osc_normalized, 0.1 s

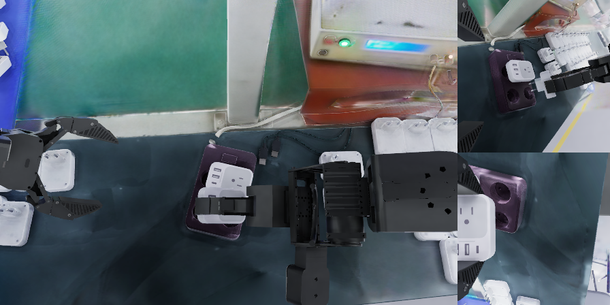R 287 14 124, 16 55 -82, -5 83 55, 82. L 342 188 155, -2 -80 -60, -89 28 -35, 102. Camera 168 3 757, 32 -1 -95, -3 -100 0

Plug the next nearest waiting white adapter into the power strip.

[0.001, -0.002, -0.014, -0.066, 0.022, -0.032, 0.25, -0.001, 0.008, -0.009, 0.064, -0.043, -0.084, -0.90]
